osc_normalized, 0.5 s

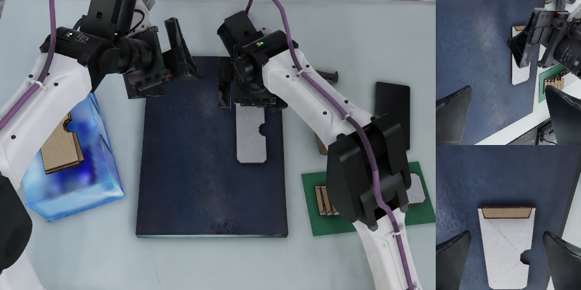R 441 -57 46, 33 0 -95, 1 -100 1, 83. L 420 84 175, 42 -51 -75, 2 -82 57, 84. Camera -4 2 880, 39 1 -92, 2 -100 0

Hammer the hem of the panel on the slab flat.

[0.013, -0.321, 0.079, -0.002, 0.005, 0.054, -0.64, 0.000, 0.000, 0.000, 0.000, 0.000, 0.000, -0.96]
